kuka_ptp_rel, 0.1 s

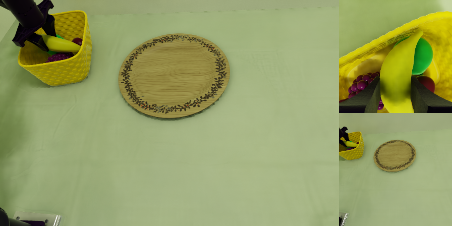R joints 8 131 -111 4 65 -65, 491 84 85, 15 8 -99, 94 -31 11, 37. Camera -31 -333 511, 54 12 -83, 5 -99 -11

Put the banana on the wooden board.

PTP_REL {A1 -0.27, A2 -1.22, A3 0.64, A4 -0.01, A5 0.11, A6 -0.16}
GRIP(0.0)
